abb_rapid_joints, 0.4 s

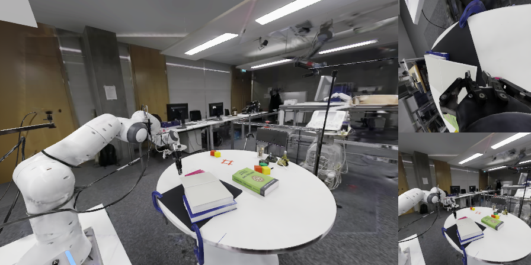R joints 14 60 15 -63 -36 91 58, 634 152 76, -24 -54 -80, 32 74 -60, 40. Camera 72 -663 587, 67 71 -21, 72 -69 -5
MoveAbsJ [13.8,59.6,15.0,-63.3,-36.0,90.7,58.2], vmax, fine, tool0;
g_MoveTo 40.3;

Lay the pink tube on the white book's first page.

MoveAbsJ [7.8,49.5,18.2,-73.3,-36.1,104.3,49.9], vmax, fine, tool0;
g_MoveTo 40.2;
